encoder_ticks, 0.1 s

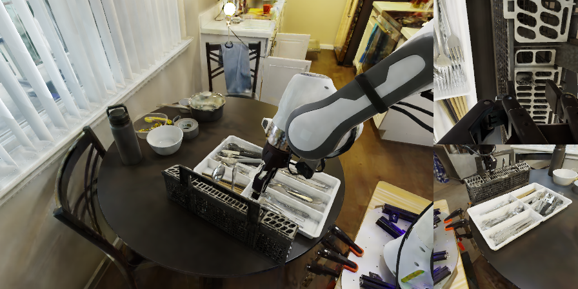R joints 13 -10 4 -156 33 153 -14, 411 151 190, 11 27 -96, -8 96 27, 39. Camera 221 557 731, 50 -58 -64, -77 -64 -1
2199,1929,2098,277,2427,3790,1888,39

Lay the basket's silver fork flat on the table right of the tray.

2212,1973,2099,290,2454,3817,1868,38
